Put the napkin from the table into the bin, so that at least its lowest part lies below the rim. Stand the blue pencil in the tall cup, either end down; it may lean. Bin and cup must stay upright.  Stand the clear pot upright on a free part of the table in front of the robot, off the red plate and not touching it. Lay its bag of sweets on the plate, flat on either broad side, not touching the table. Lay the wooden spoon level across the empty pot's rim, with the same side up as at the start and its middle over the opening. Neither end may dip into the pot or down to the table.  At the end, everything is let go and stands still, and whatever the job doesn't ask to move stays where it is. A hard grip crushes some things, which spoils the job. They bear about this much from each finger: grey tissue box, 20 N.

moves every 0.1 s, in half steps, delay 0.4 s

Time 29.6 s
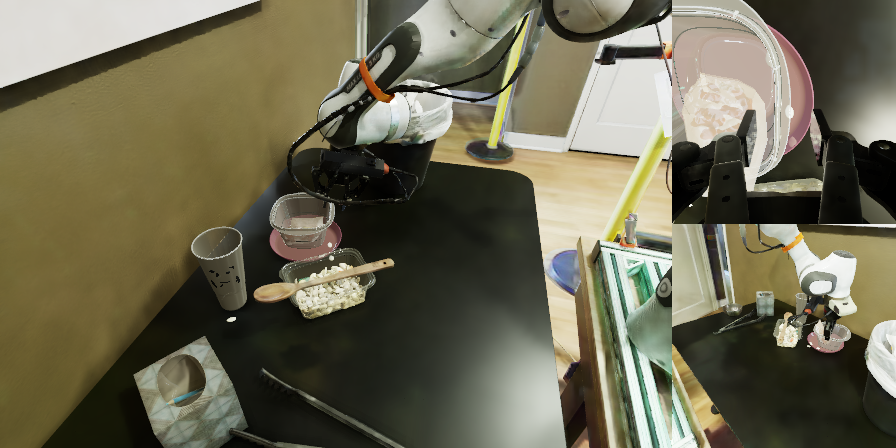C537 R493640450479598500598521500043e575510380

R487508512504500504500
R490508511504502504500
R491510509504502504500
R492510507504502504460
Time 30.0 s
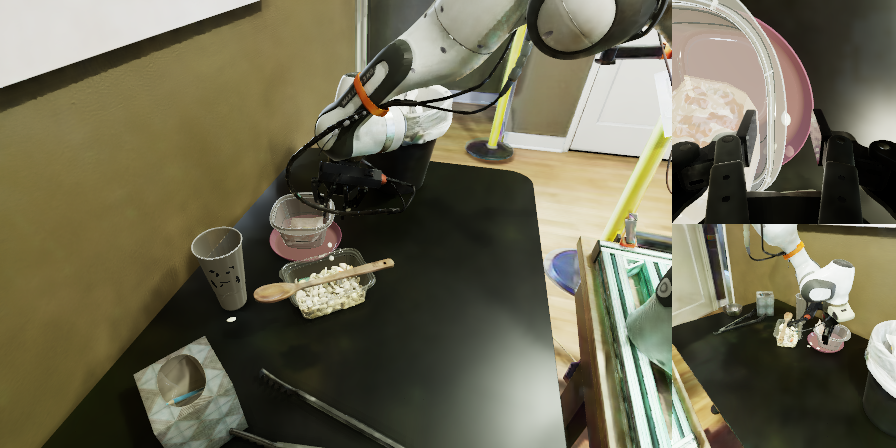C537 R493645449480598499598520500043e573514381

R490510506504500504460
R492508507505500503460
R492508507505500503469
R492508507505502503480
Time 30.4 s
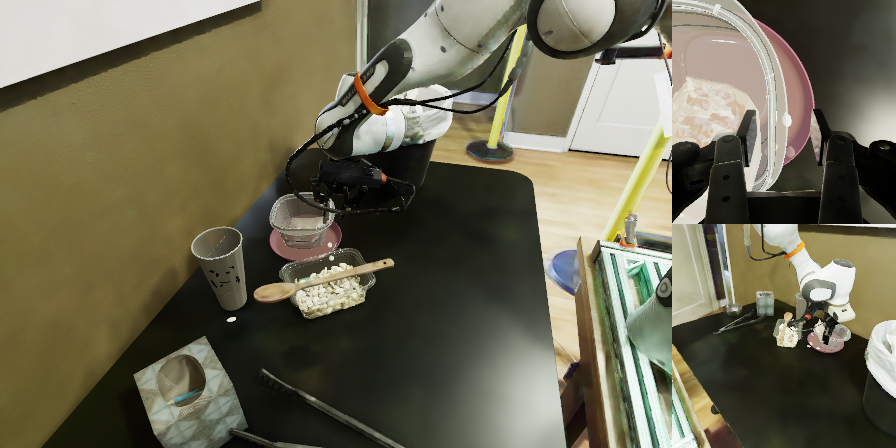C537 R493645449480598498598520500042e573514381

R494510508505502503486
R496510507504502502487
R500510504502502501487
R501508503
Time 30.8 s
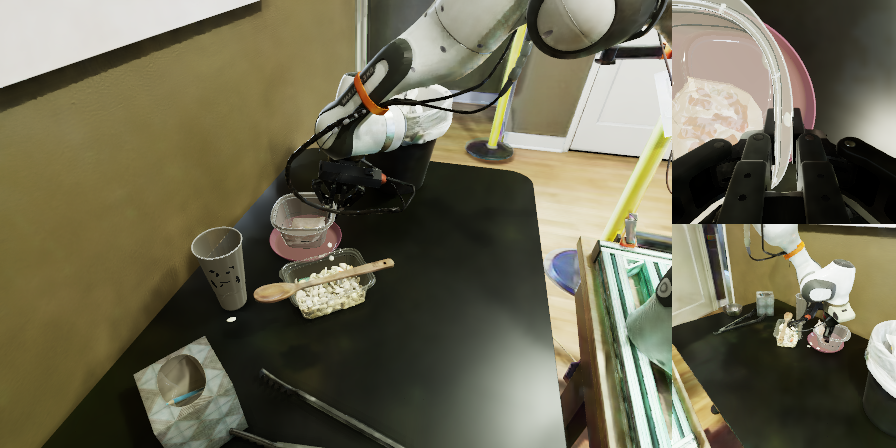C537 R492645450479598499598521501013e573514381

R502508501
R502508501
R502508501
R503508499
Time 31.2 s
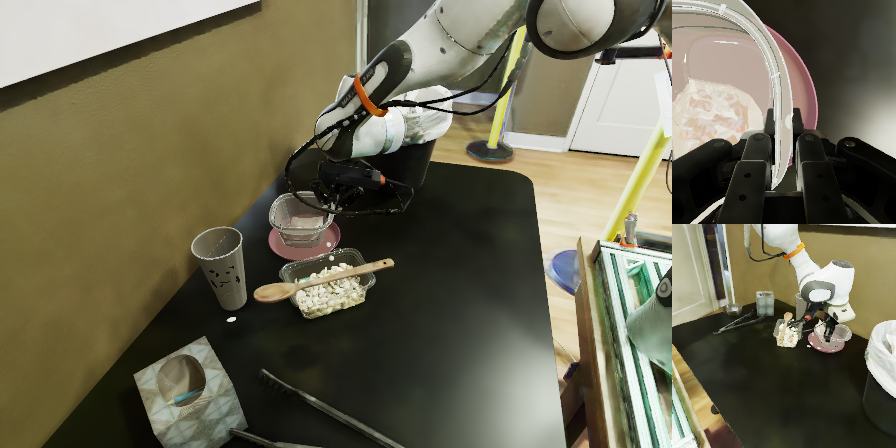C537 R491645450478597500597522500013e573515382

R503506499
R503506499
R503506499
R503506499
R503506499
R503506499
R503506499
R503506499
R503506499
R503506499
R503506499
R503506499
R503490499
R503474499
R520440496
R537406494501504498490
R583408486499508497490
R627416475498510499490
R665438462496514498490
R683454453496514498490
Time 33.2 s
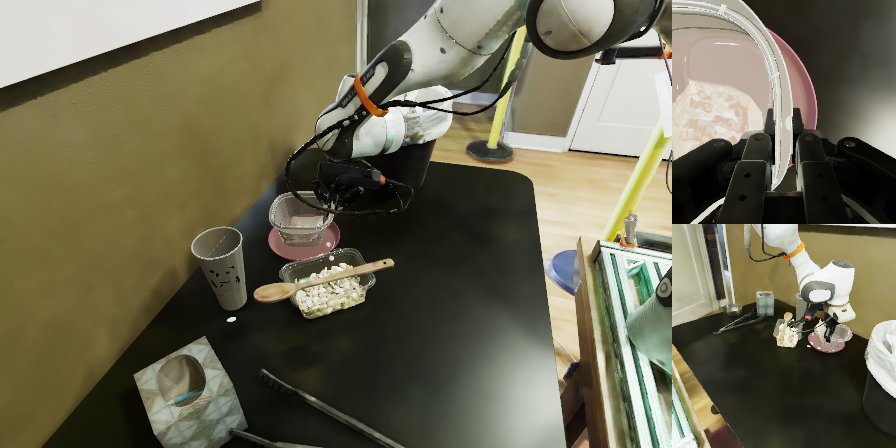C537 R492644451477597501597523500013e574513381

R689462450496514500490
R685462448495512502490
R678464449496512504490
R673466451496512504490
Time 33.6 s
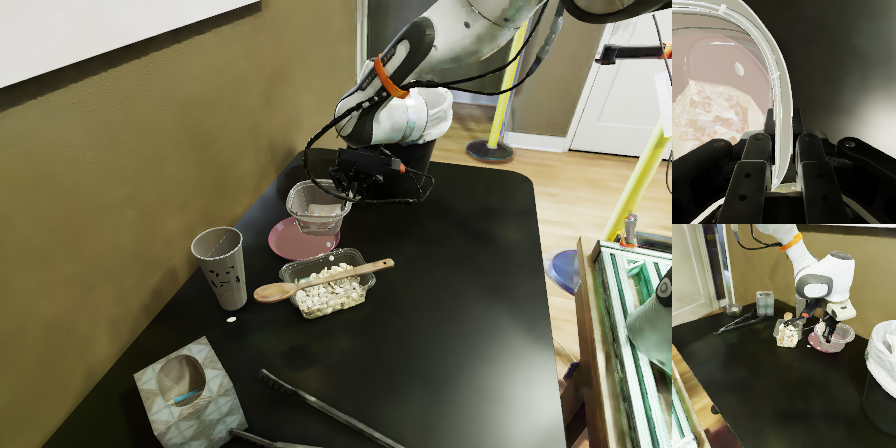C537 R506638452479598503597522494013e580504379

R635492454497508505490
R598516457497504505490
R551528465
R519532476
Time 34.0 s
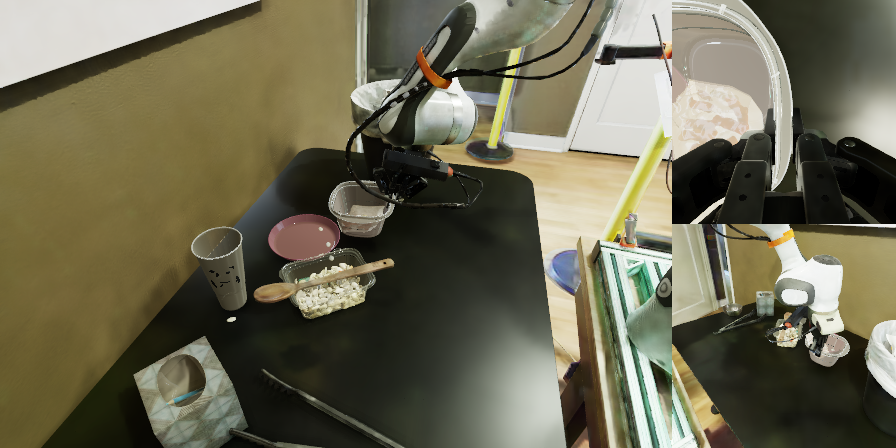C537 R533639449480598505597520486013e590495378

R500522487
R492516494
R489504499
R487500498
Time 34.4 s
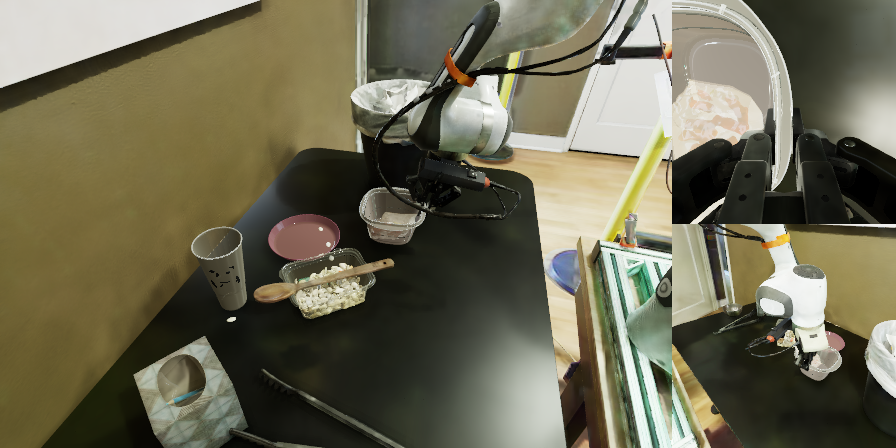C537 R549643445480598504596521482013e595492379

R487498498
R487498498
R487498498
R489498499
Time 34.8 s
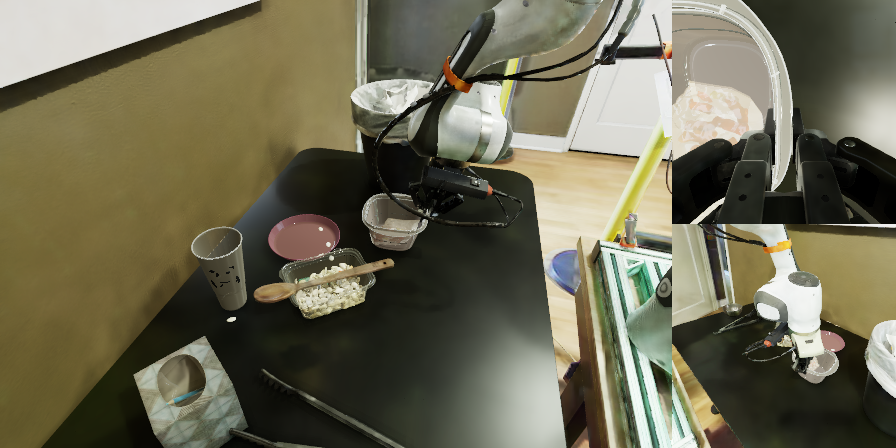C537 R550646444479598505596521482013e595493381

R494498499
hold
hold
hold
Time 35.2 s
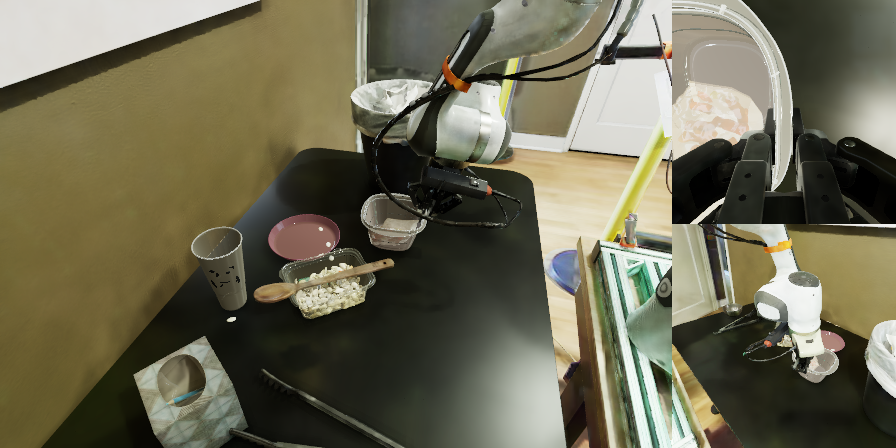C537 R549646444479598505596522482013e595493381

R498498499497500501525
R501498498497500501525
R501498498497500501524
R502498501500500500515
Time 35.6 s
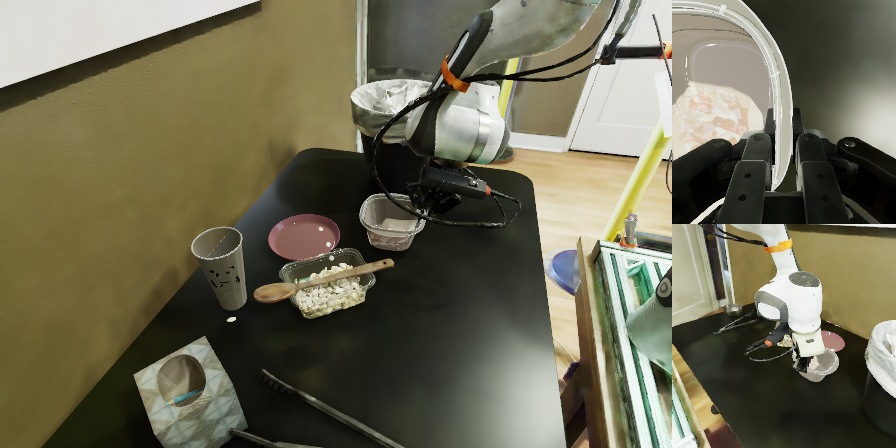C537 R548646444479598505596522483013e595493381

R502496501500500500506
R502496501
R502496501
R502496501
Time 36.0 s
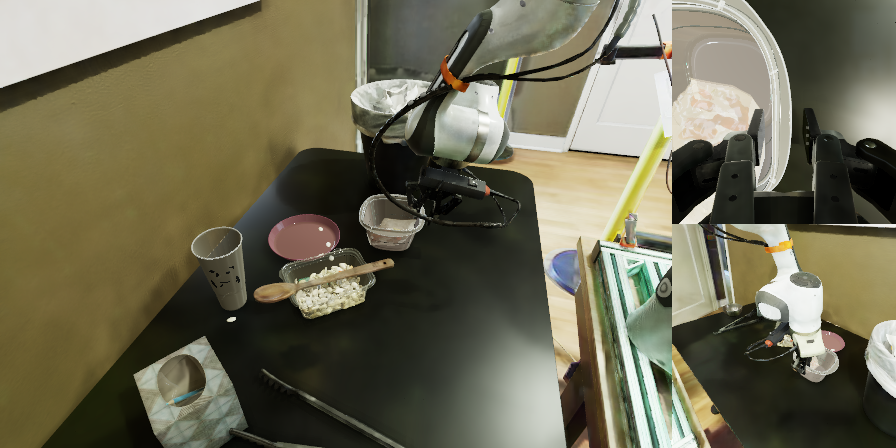C537 R548646443478598504596522483035e594493382

hold
hold
hold
hold
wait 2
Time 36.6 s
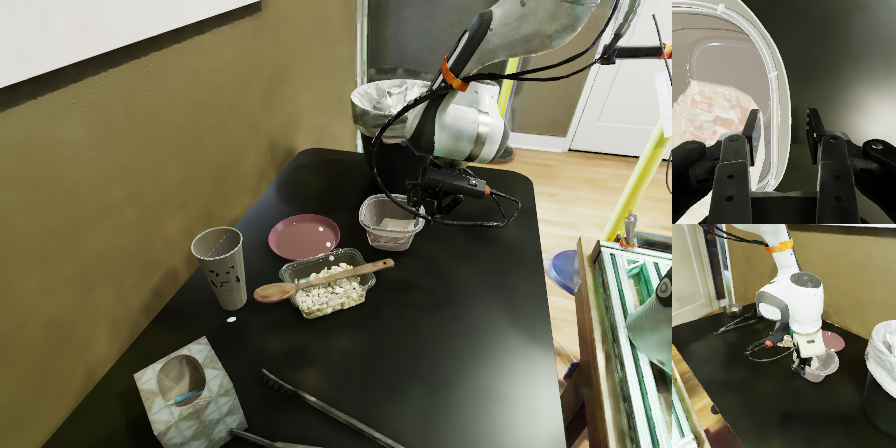C537 R548646444478598504596522483038e595493382

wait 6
R506486496
R512474495
R514442489502492496500
R514414480503484495500
R497410471508462488500
R479414462510444485500
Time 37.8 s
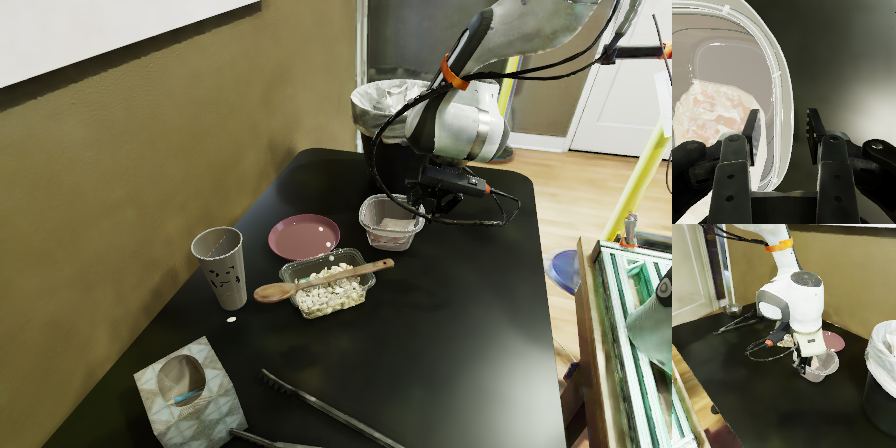C537 R548645444478598504596522483038e595492381

R468434457513430482500
R463454459515424479500
R463474461516422477500
R463486466516420477500
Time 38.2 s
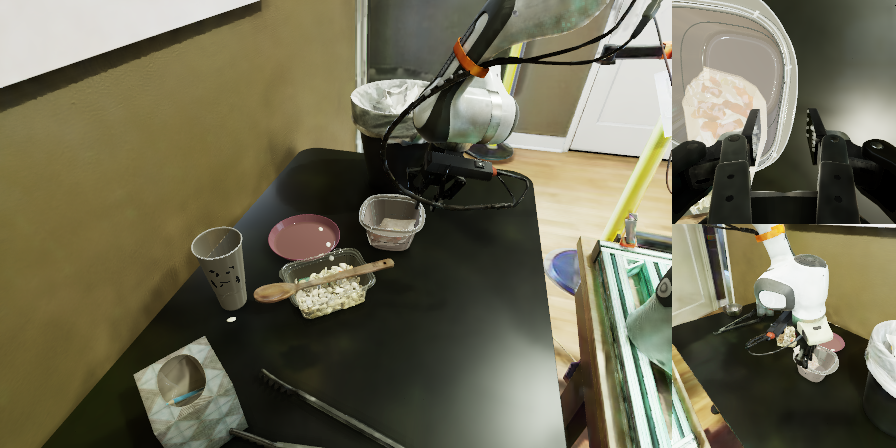C537 R548635444482598504598518499038e599488375

R463494468518418478500
R460496473518414478500
R457498474518414478494
R456500476516414477494
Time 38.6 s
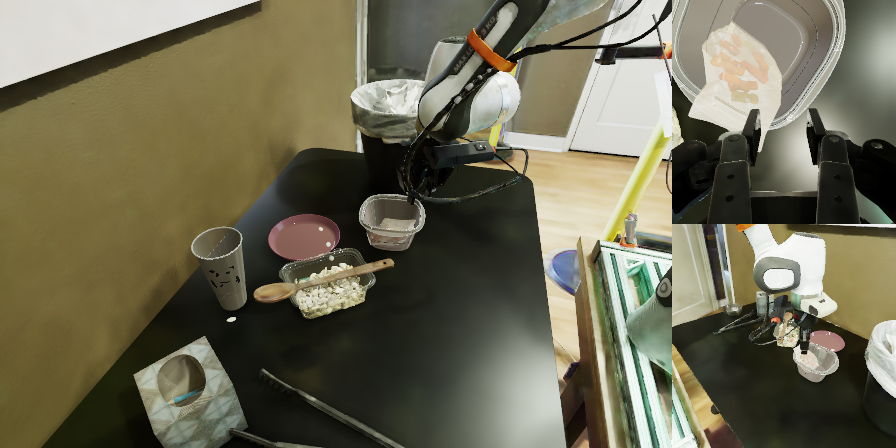C537 R543628438491599506592506538038e602484369

R454504477516414477495
R453506478516414477500
R458508486514430480500
R464510491513444484500
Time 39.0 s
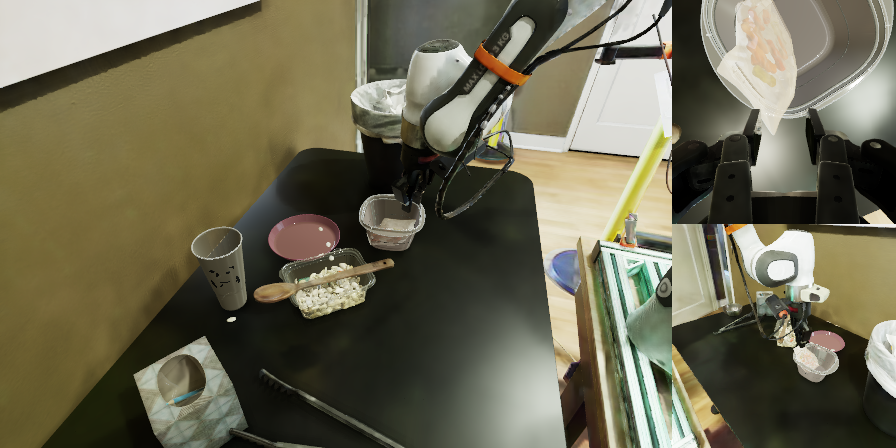C537 R538627432499599512567492574034e601483366

R475512501509466491500
R480510508505480494500
R483510512504490497500
R483508512503494499500
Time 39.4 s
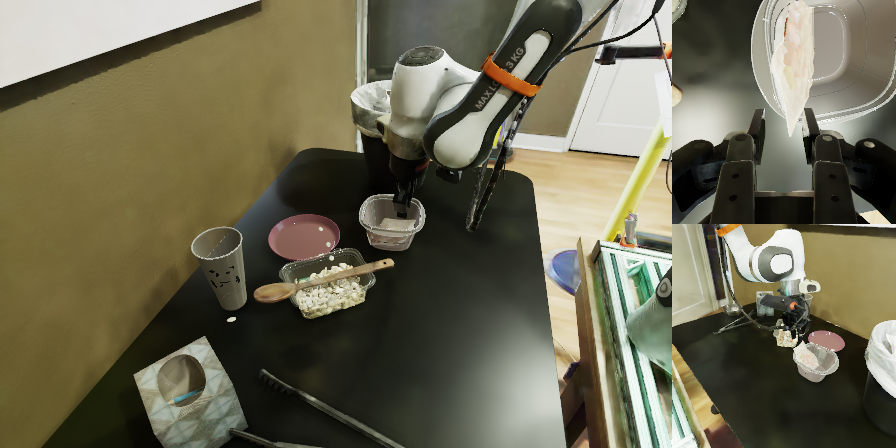C537 R533626427503598519532481593031e600484364

R484508510
R484508510
R485508508
R487506504
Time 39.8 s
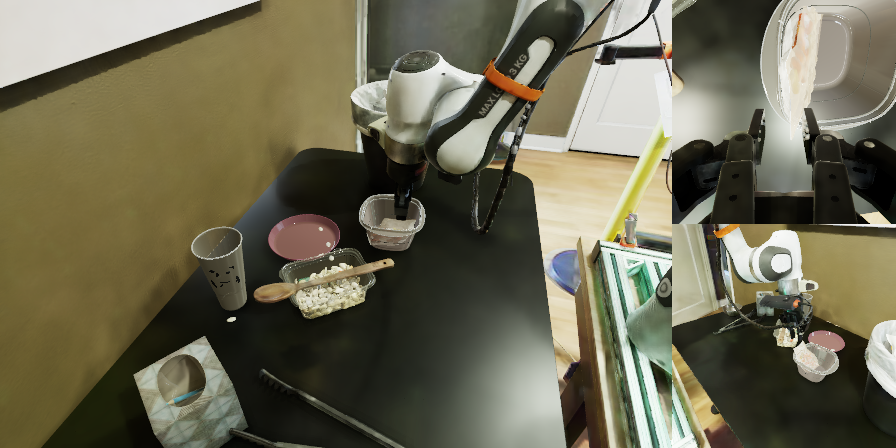C537 R532627426504598522522478595031e599484363

R490504502
R494502499
R497500496
hold
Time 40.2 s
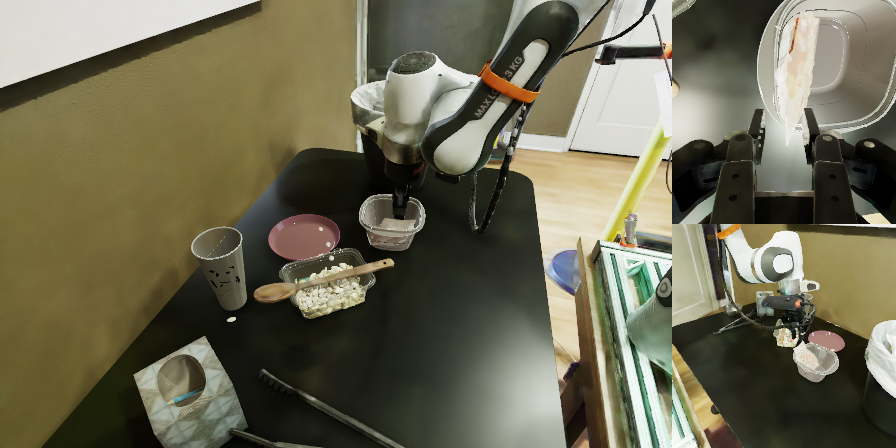C537 R531627427504597522520477595031e598485363

hold
hold
hold
R495510506500500500500
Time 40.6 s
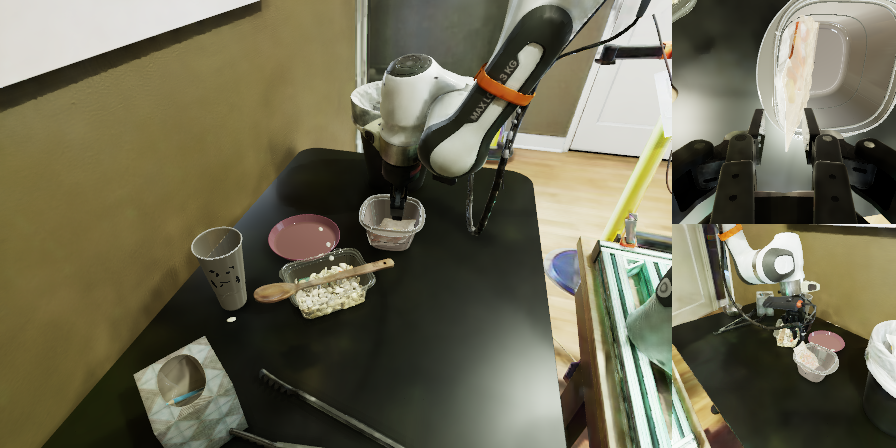C537 R530628428504597523520477595031e596486364

R491522513502498496500
R493548519
R494572526
R496570525
R498558521
R497534514
R495516509
R496504504
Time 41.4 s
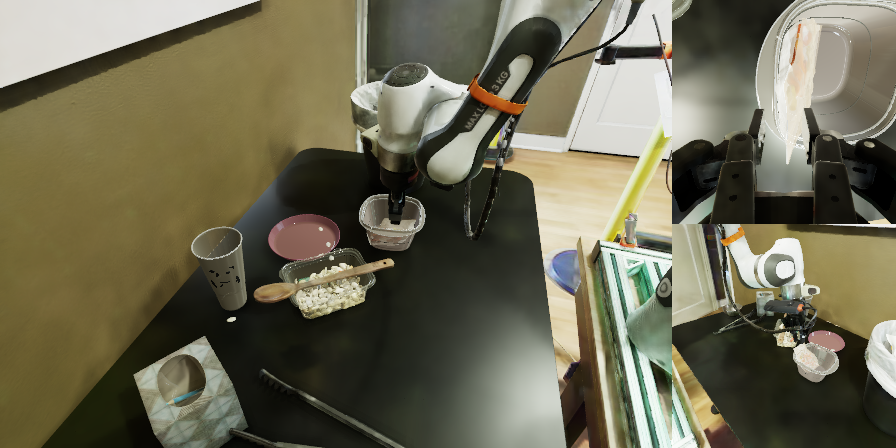C537 R530633429505597524519476595031e593488364

R497500501
R500500500
R501500498
R501500498498502499469
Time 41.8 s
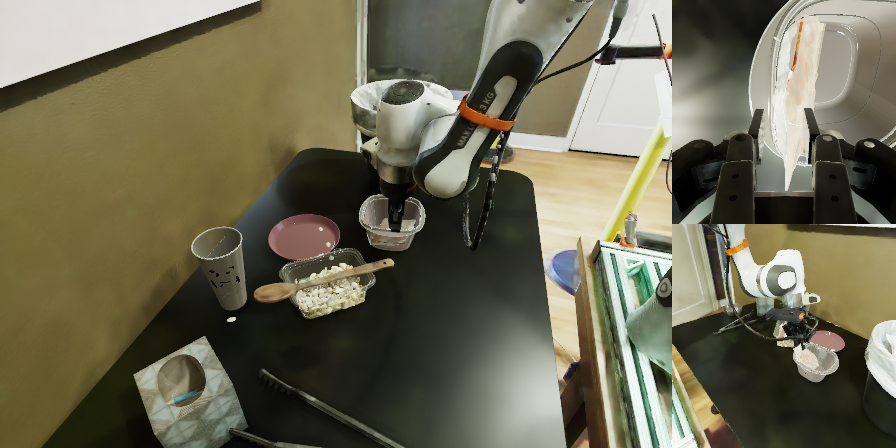C537 R530639430506597524518475595031e588491366

R501500498498502499469
R501500498498502499471
R501500498498502499482
R501500498498502499488
R501500498498502499488
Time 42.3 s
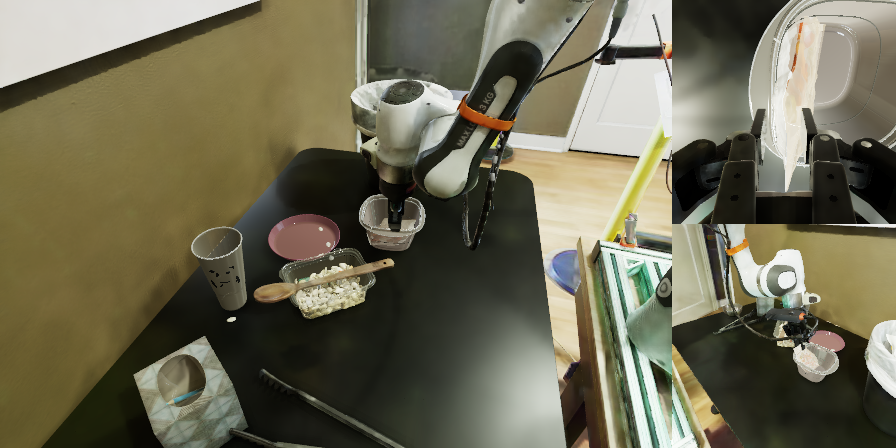C537 R530638430506597524518475595023e588491366

R502500501498500499488
R502500501
hold
hold
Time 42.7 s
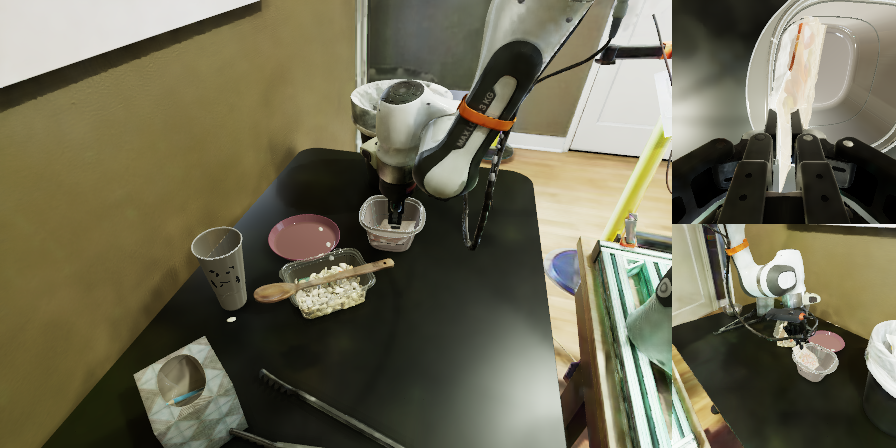C537 R530638430506597524518475595012e588491366

hold
hold
hold
hold
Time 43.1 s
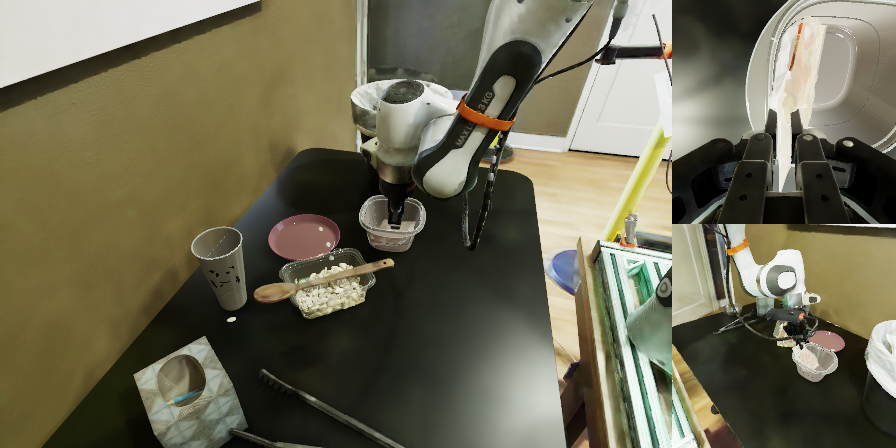C537 R530639430506597524518476595012e588491366

hold
hold
R508484502
R514470503
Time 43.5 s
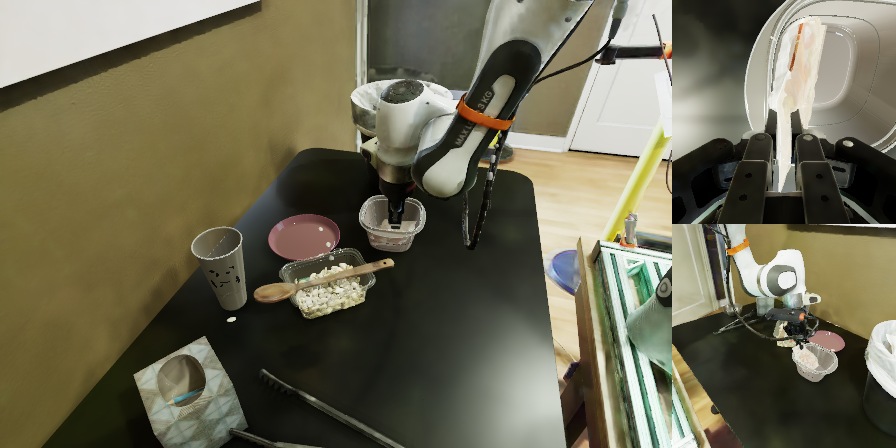C537 R530639430506597523518476595012e588491366

R516426504
R519384503
R515348501
R514326498
R475352496514490503490
R435386496526484502490
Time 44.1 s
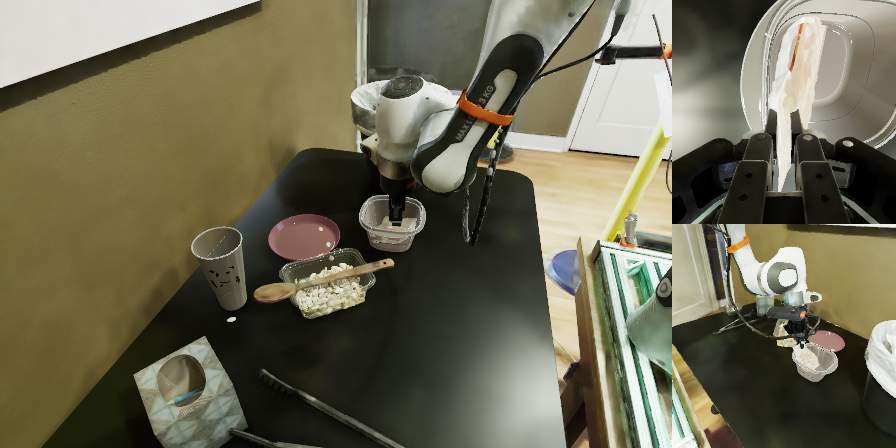C537 R531635431507597523518476595011e591489366

R391458499536478500490
R360516501543478499490
R341560509547476499490
R326582520549474500490
